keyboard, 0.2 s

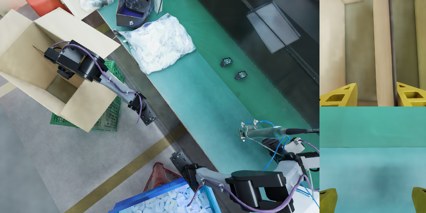R 573 790 -47, 38 88 29, 59 1 -80, 74. L -545 858 385, -49 86 13, 53 17 83, 32. Camera 857, 0 98 20, 100 0 0

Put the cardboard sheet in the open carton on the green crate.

R> x1 L> d5 r5 w7
